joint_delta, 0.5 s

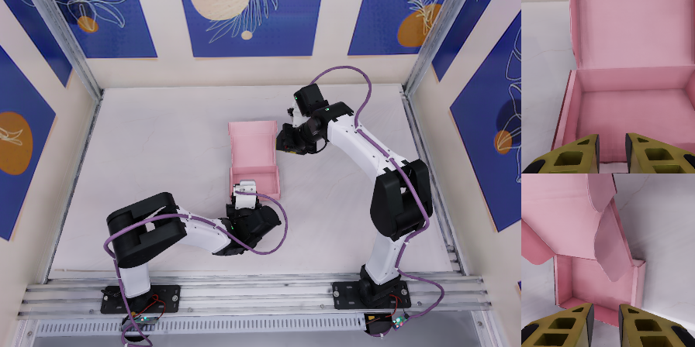R joints 23 104 89 -50 -18 28, 380 -84 150, 24 45 -86, 6 -89 -45, 19. L joints -65 106 42 19 -60 -39, 285 31 63, 93 3 -36, 3 -100 -2, 20. Camera -179 -11 955, 51 -1 -86, -2 -100 0

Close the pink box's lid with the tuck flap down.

R595598660374730565505 L500530496539500507501
